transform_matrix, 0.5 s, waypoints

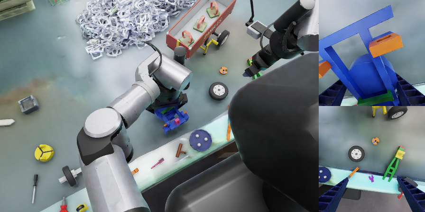R 304 -329 204, 26 5 -97, 18 -98 0, 103. L 359 -20 42, -1 1 -100, -30 -95 -1, 86. Camera 92 151 918, 31 -17 -94, -48 -88 0
right matrix: 0.950 0.178 0.256 0.304 0.172 -0.984 0.046 -0.329 0.260 0.000 -0.965 0.204; gripper: 0.103
left matrix: 0.955 -0.298 -0.007 0.359 -0.298 -0.955 0.013 -0.020 -0.011 -0.010 -1.000 0.042; gripper: 0.086

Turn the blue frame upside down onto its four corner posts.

right matrix: 0.950 0.178 0.257 0.304 0.172 -0.984 0.045 -0.329 0.261 0.001 -0.965 0.204
left matrix: 0.952 -0.305 -0.008 0.360 -0.304 -0.952 0.013 -0.020 -0.011 -0.010 -1.000 0.026; gripper: 0.045
